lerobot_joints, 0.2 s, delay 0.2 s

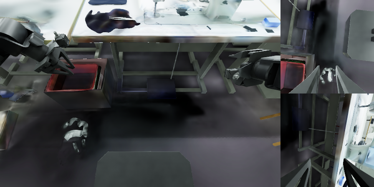R joints -14 58 16 -117 9 48 29, 535 -304 83, 76 20 -62, 61 11 79, 59. L joints 40 -52 -37 82 74 -68 -75, 524 283 65, 6 -49 -87, -99 -12 0, 30. Torso joints 120. Base. Camera 220 27 420, 50 0 -87, 0 -100 0
{"right_j1.pos": -13.8, "right_j2.pos": 58.0, "right_j3.pos": 16.2, "right_j4.pos": -116.6, "right_j5.pos": 8.5, "right_j6.pos": 47.7, "right_j7.pos": 28.7, "right_grip.pos": 59, "left_j1.pos": 40.5, "left_j2.pos": -52.2, "left_j3.pos": -36.9, "left_j4.pos": 81.7, "left_j5.pos": 74.0, "left_j6.pos": -67.8, "left_j7.pos": -74.5, "left_grip.pos": 30, "t1.pos": 120.0, "forward.pos": 0.0, "left.pos": 0.0, "turn_left.pos": 0.0}

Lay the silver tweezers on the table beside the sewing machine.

{"right_j1.pos": -13.9, "right_j2.pos": 58.0, "right_j3.pos": 16.2, "right_j4.pos": -116.6, "right_j5.pos": 8.5, "right_j6.pos": 47.8, "right_j7.pos": 28.7, "right_grip.pos": 59, "left_j1.pos": 40.5, "left_j2.pos": -52.2, "left_j3.pos": -36.9, "left_j4.pos": 81.7, "left_j5.pos": 74.0, "left_j6.pos": -67.8, "left_j7.pos": -74.5, "left_grip.pos": 29, "t1.pos": 120.0, "forward.pos": 20.1, "left.pos": -0.6, "turn_left.pos": -0.5}
